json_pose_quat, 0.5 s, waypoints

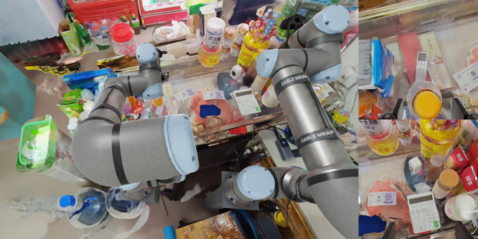R 479 -316 392, 42 4 -91, 11 -99 1, 77. L 478 201 206, 34 2 -94, 7 -100 0, 66. Camera -147 47 994, 46 2 -89, 7 -100 1
{"right": {"position": [0.479, -0.316, 0.392], "rotation": [0.008, -0.975, -0.052, -0.217], "gripper": 0.077}, "left": {"position": [0.478, 0.201, 0.206], "rotation": [0.005, -0.984, -0.034, -0.174], "gripper": 0.066}}

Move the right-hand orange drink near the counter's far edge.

{"right": {"position": [0.621, -0.347, 0.292], "rotation": [0.019, -0.978, -0.110, -0.179], "gripper": 0.065}, "left": {"position": [0.479, 0.201, 0.202], "gripper": 0.000}}
